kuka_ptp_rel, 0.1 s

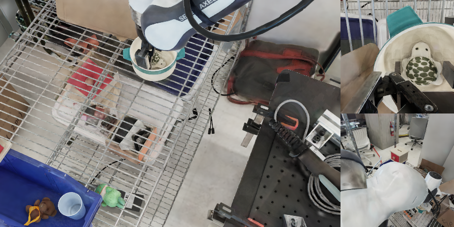R joints -28 57 18 -87 -24 140 -3, 677 -159 25, 0 0 -100, -6 100 0, 65. Camera 371 351 848, 20 -41 -89, -90 -45 0

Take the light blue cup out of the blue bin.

GRIP(65.0)
